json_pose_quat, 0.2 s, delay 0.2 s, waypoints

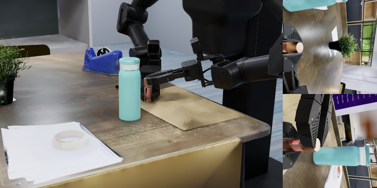R 291 13 27, 57 76 -31, 80 -60 -1, 25. L 280 12 86, 81 -53 -25, -55 -84 1, 26. Camera 1021 1168 462, -50 -82 -30, -85 52 0
{"right": {"position": [0.291, 0.013, 0.027], "rotation": [0.266, -0.724, -0.360, -0.525], "gripper": 0.025}, "left": {"position": [0.280, 0.012, 0.086], "rotation": [0.177, 0.759, -0.225, 0.585], "gripper": 0.026}}

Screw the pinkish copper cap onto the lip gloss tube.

{"right": {"position": [0.290, 0.014, 0.027], "rotation": [0.344, -0.656, -0.473, -0.477], "gripper": 0.020}, "left": {"position": [0.282, 0.015, 0.082], "rotation": [0.251, 0.724, -0.328, 0.552], "gripper": 0.000}}
